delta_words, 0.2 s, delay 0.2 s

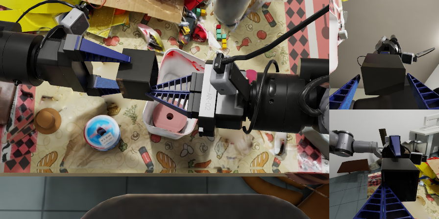R 1 605 169, -98 15 13, 15 14 98, 4. L -35 615 203, 98 -12 -12, -10 -98 20, 92. Camera 858, 4 97 23, 100 -4 0

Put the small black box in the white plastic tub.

R right 25 up 1 near 1 tipright 2 close 4 L left 31 down 4 away 2 tipleft 1 close 1
